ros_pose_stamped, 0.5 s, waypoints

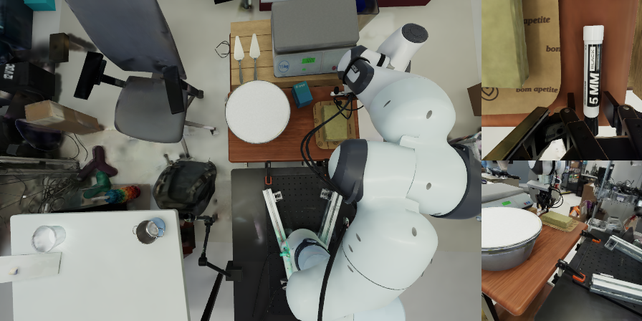R 672 -224 17, -1 0 -100, 100 5 -1, 34. Camera 298 204 844, 8 8 -99, 0 -100 -8
pose: {position: {x: 0.6716, y: -0.2243, z: 0.0167}, orientation: {x: -0.690, y: -0.724, z: 0.004, w: 0.003}}
gripper: {position: 0.0337}

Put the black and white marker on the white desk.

pose: {position: {x: 0.6737, y: -0.2247, z: 0.0148}, orientation: {x: -0.690, y: -0.723, z: 0.000, w: 0.003}}
gripper: {position: 0.0001}
